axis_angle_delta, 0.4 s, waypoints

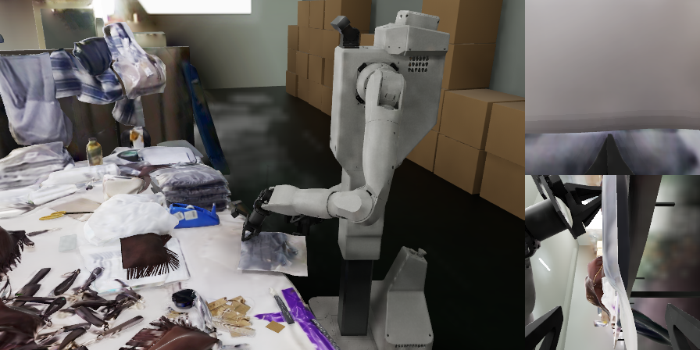R 299 18 19, 63 77 0, 0 1 -100, 80. L 506 132 35, 48 -1 -88, -3 -100 -1, 0. Base. Camera 442 1836 940, -1 -94 -34, -100 1 0

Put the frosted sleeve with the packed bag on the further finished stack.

right position: 5.0 2.0 0.0; rotation: 0.02 -0.28 -0.96 0.5; gripper: 8.0
left position: 1.0 1.0 4.0; rotation: -0.15 -0.87 0.47 0.8
base: 0.0 0.0 0.0
